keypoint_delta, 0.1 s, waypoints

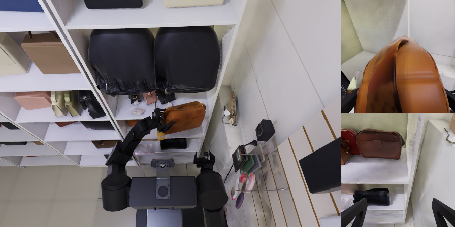R 183 1232 434, -2 34 94, 100 0 2, 84. L -21 945 542, 87 15 47, 47 8 -88, 80. Camera 1446, -2 86 51, 100 2 0

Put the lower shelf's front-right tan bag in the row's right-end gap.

R499499500497501501506502500 L530514529466505575486515492
